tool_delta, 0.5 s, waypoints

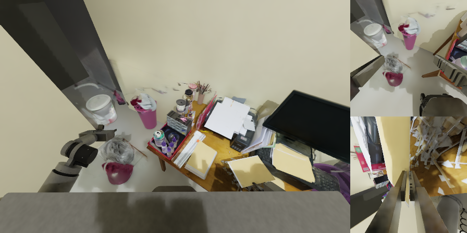R 443 742 125, -15 70 70, 14 71 -68, 5. L -423 650 421, -1 67 74, 100 0 1, 78. Base. Camera 916, 1 77 64, 100 -1 0

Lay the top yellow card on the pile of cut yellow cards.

R633528447502539538495 L500500500 B500500500
